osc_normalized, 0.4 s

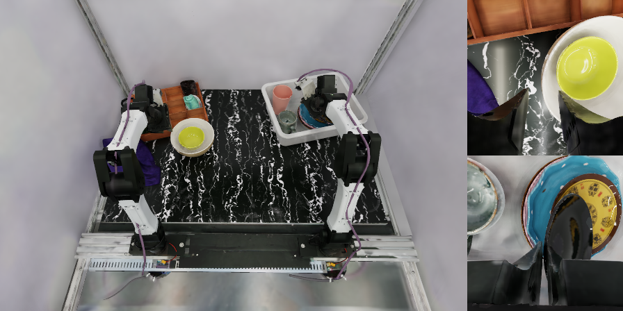R 528 -304 131, 63 6 -78, 50 -80 34, 4. L 430 308 142, 53 -10 -84, 11 -98 19, 32. Camera -186 23 975, 51 1 -86, 1 -100 -1

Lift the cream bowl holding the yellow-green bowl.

[0.062, -0.070, -0.074, 0.008, 0.004, 0.014, 1.00, 0.000, 0.000, 0.000, 0.000, 0.000, 0.000, 0.25]
